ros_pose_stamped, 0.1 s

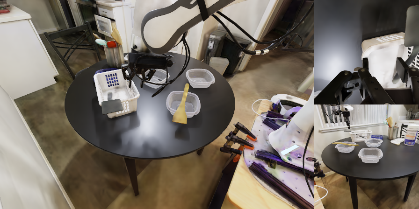R 637 264 187, 18 13 -98, 58 78 21, 46. Camera 251 613 558, 44 -58 -69, -79 -62 2
pose: {position: {x: 0.6365, y: 0.2640, z: 0.1873}, orientation: {x: 0.316, y: 0.942, z: 0.092, w: 0.062}}
gripper: {position: 0.0465}

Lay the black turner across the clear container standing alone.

pose: {position: {x: 0.6773, y: 0.2935, z: 0.1700}, orientation: {x: 0.294, y: 0.947, z: 0.124, w: 0.029}}
gripper: {position: 0.0421}
